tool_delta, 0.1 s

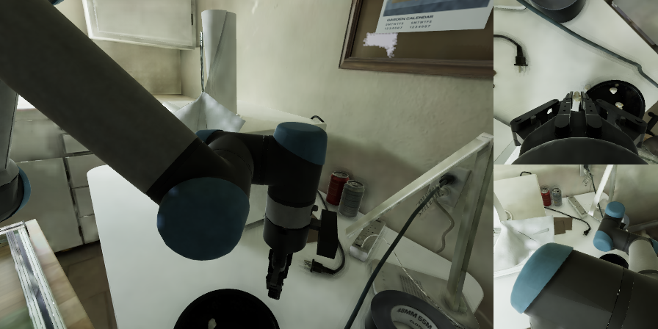R 82 377 334, -1 100 0, -31 0 -95, 17. Camera 471, 3 38 93, 100 -7 0

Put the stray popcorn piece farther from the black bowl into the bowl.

R477548502499501452499
